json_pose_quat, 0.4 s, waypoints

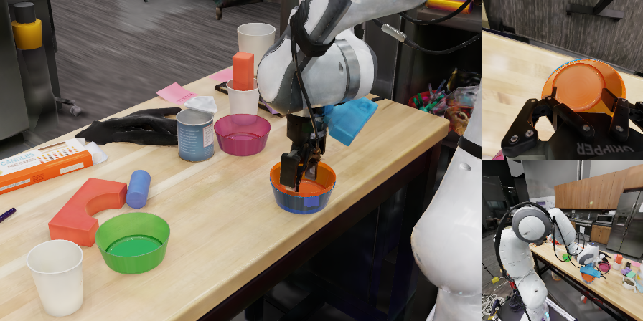R 364 -249 27, 0 0 -100, -5 100 0, 80. Camera -59 658 673, 45 -74 -51, -85 -52 0
{"arm": {"position": [0.364, -0.249, 0.027], "rotation": [0.000, 0.027, -1.000, -0.001], "gripper": 0.080}}

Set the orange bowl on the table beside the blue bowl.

{"arm": {"position": [0.371, -0.219, 0.105], "rotation": [0.002, 0.027, -1.000, -0.001], "gripper": 0.088}}
